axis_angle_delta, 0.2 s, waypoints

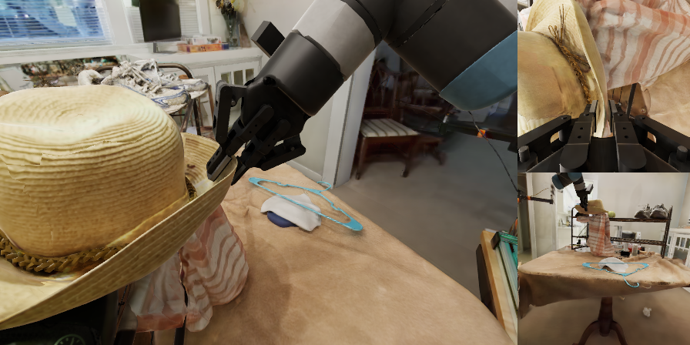R 550 330 374, 47 48 -74, -47 -57 -67, 13. Camera 381 525 523, 45 -72 -52, -85 -52 -2

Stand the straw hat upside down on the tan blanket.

position: 0.0 0.0 0.3; gripper: 0.0
